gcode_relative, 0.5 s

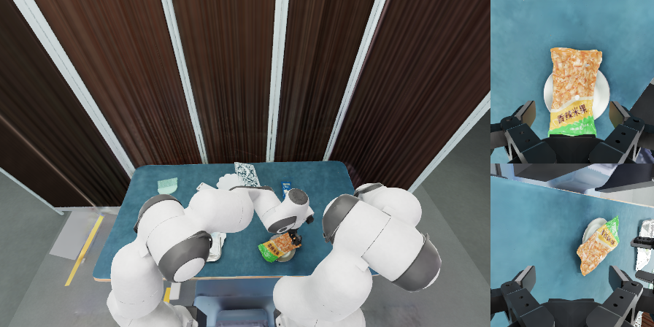R 285 -429 134, 0 67 -74, 0 74 67, 85. L 313 -240 131, 1 -1 -100, -89 -45 -1, 85. Camera -95 -58 1118, 65 0 -76, -4 -100 -3

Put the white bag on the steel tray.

T1 G91 G1 X0.0 Y0.0 Z0.0 A0.0 B0.0 C0.0 S84.8
T2 G91 G1 X-0.6 Y0.7 Z0.5 A0.0 B-0.1 C0.2 S85.0
